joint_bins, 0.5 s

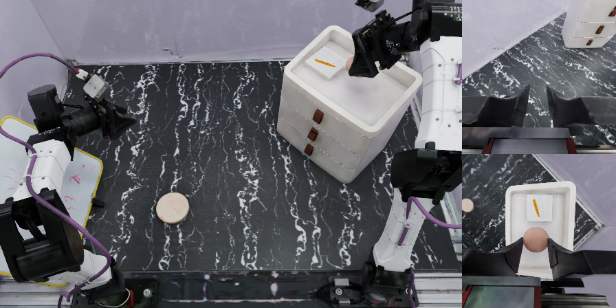R joints -6 115 142 -83 -35 -39, 434 -275 316, 52 51 -69, 70 -72 -1, 55. L joints 17 84 58 -8 61 29, 389 279 201, 64 -71 -27, -74 -67 2, 40. Camera -180 0 950, 51 2 -86, 0 -100 -3

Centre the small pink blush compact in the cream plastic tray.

127 129 130 127 128 127 154 128 128 128 128 128 128 111
